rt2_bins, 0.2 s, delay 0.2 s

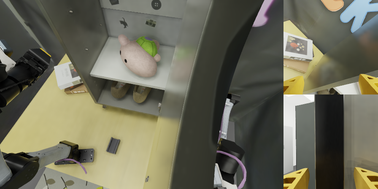R -158 -93 485, -3 91 42, 100 3 1, 49. L 213 270 514, 93 -9 -37, 17 -78 61, 63. Camera -153 -39 889, 50 -3 -86, -7 -100 0

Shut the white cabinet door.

0 128 128 128 128 128 128 119 138 130 129 126 127 130 82
